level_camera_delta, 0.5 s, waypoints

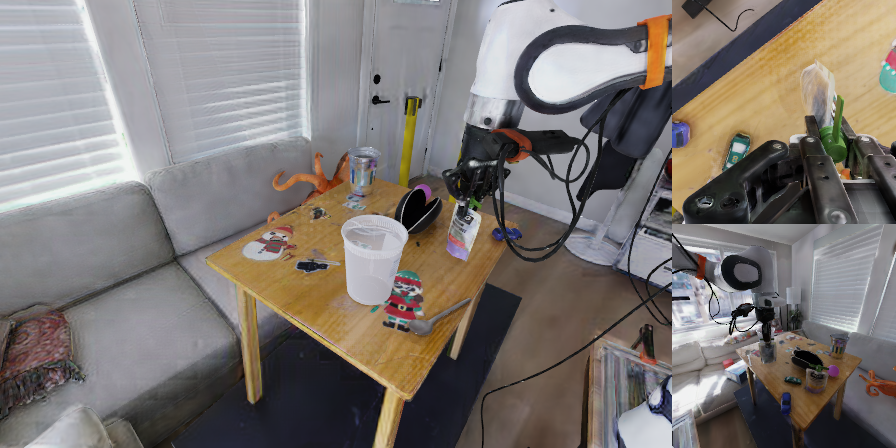R 266 329 581, 0 100 0, -96 0 -29, 18. Camera 468, 1 53 84, 100 -2 0

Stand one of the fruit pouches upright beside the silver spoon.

R462514469501512499483
